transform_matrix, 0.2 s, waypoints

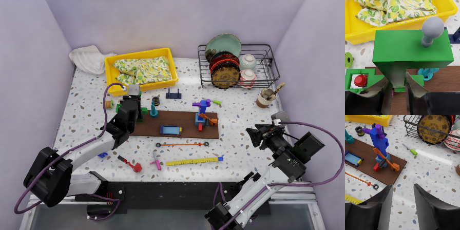R 191 -296 245, 88 41 -22, 43 -91 1, 32. L 349 165 148, 93 -4 -37, -4 -100 0, 18. Camera -159 8 966, 49 -1 -87, 0 -100 1
right matrix: 0.196 0.425 0.884 0.191 0.101 -0.905 0.413 -0.296 0.975 0.008 -0.221 0.245; gripper: 0.032
left matrix: 0.368 -0.041 0.929 0.349 -0.019 -0.999 -0.037 0.165 0.929 -0.004 -0.369 0.148; gripper: 0.018

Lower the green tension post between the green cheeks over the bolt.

right matrix: 0.196 0.426 0.883 0.191 0.101 -0.905 0.414 -0.295 0.975 0.009 -0.220 0.245; gripper: 0.033
left matrix: 0.359 -0.043 0.932 0.350 -0.013 -0.999 -0.041 0.165 0.933 0.003 -0.359 0.145; gripper: 0.002
